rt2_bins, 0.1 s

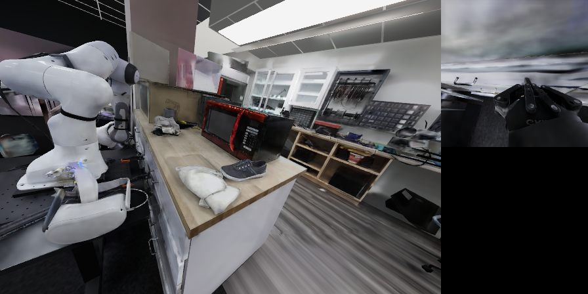R 468 -244 -252, 25 -73 -64, -95 -8 -29, 0. Camera -663 -128 317, 69 -62 -36, -60 -78 19

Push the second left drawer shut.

0 128 128 128 128 127 128 255
